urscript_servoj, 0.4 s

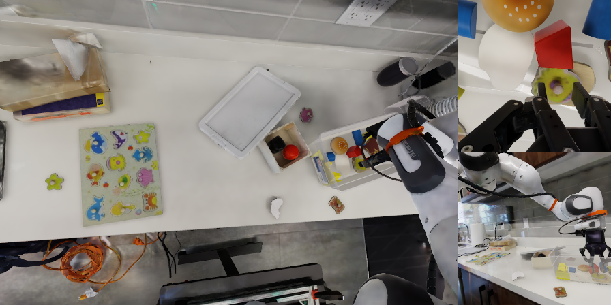R joints -11 39 -33 -93 14 122 113, 520 -416 47, -14 -3 -99, 37 -93 -2, 32. Camera 454 200 700, 16 -17 -97, -4 -99 17
servoj([-0.1897, 0.6848, -0.5685, -1.6271, 0.2443, 2.1243, 1.9641])
rq_move(162)

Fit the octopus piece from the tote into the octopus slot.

servoj([-0.1948, 0.6941, -0.5628, -1.6377, 0.2500, 2.1452, 1.9590])
rq_move(163)
